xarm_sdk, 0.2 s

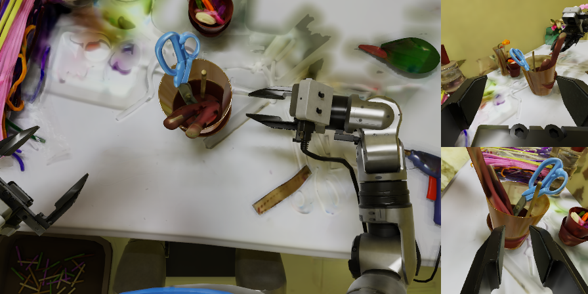R 284 -87 137, 17 93 -32, 98 -14 12, 26. L 202 174 201, 71 -71 -4, -70 -69 -19, 80. Camera 147 -2 704, 13 -6 -99, -1 -100 6
right.set_servo_cartesian([283.8, -87.4, 136.6, 159.6, -69.9, 101.4])
right.set_gripper_position(273)
left.set_servo_cartesian([201.9, 173.7, 200.6, -102.1, -78.8, -123.1])
left.set_gripper_position(829)

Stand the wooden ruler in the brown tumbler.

right.set_servo_cartesian([258.6, -118.3, 116.2, 163.6, -56.4, 107.3])
right.set_gripper_position(331)
left.set_servo_cartesian([202.2, 173.8, 200.7, -101.7, -78.8, -123.6])
left.set_gripper_position(828)
